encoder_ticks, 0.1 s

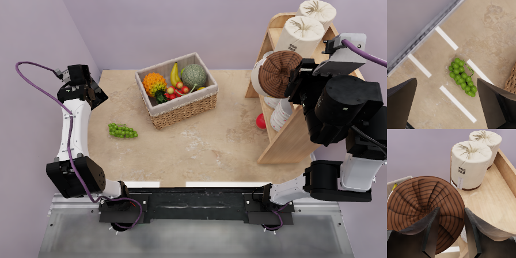R joints 75 78 144 -76 79 8, 197 -240 575, 100 -9 -5, -8 -100 3, 32. L joints 13 82 83 -52 -22 -26, 333 431 246, 48 50 -72, 72 -69 0, 84. Camera -159 8 945, 48 0 -88, 0 -100 0
2905,2934,3690,1180,2948,2143,32,2200,2982,2992,1457,1795,1756,84

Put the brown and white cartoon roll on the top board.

2881,2923,3683,1189,2944,2136,0,2200,2982,2992,1457,1795,1756,84
